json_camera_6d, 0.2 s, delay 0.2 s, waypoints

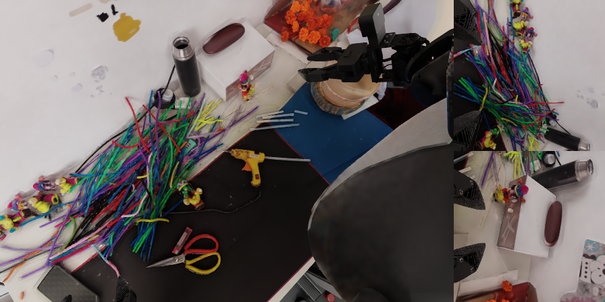R 226 -248 708, -63 -22 74, 57 -78 25, 51. L -253 255 477, -27 -52 81, 94 -32 11, 92. Camera 754, 0 -31 -95
{"right": {"position": [0.226, -0.248, 0.708], "rotation": [-0.525, -0.583, -0.620, 0.570, -0.782, 0.252], "gripper": 0.051}, "left": {"position": [-0.253, 0.255, 0.477], "rotation": [-0.200, -0.791, -0.577, 0.941, -0.319, 0.111], "gripper": 0.092}}

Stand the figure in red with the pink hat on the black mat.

{"right": {"position": [0.148, -0.213, 0.717], "rotation": [-0.510, -0.608, -0.609, 0.602, -0.757, 0.252], "gripper": 0.042}, "left": {"position": [-0.253, 0.255, 0.477], "rotation": [-0.200, -0.791, -0.577, 0.941, -0.319, 0.111], "gripper": 0.092}}
